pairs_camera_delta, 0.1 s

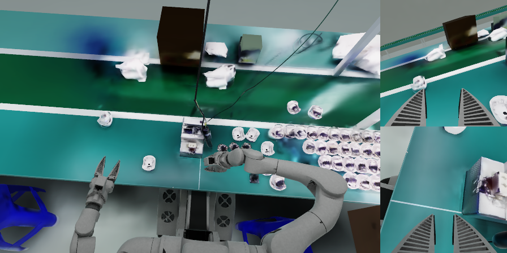R 89 213 1268, -40 26 88, -7 -97 25, 32. L -390 172 1142, 6 -67 74, 94 28 18, 62. Camera 1306, 2 -45 -89

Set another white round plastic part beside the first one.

R: position x=+36 y=-11 z=+3 rotation rx=+0.5 ry=+0.3 rz=-0.8 grip=+1 | L: position x=+0 y=+0 z=+0 rotation rx=-0.1 ry=-0.1 rz=-0.1 grip=+1
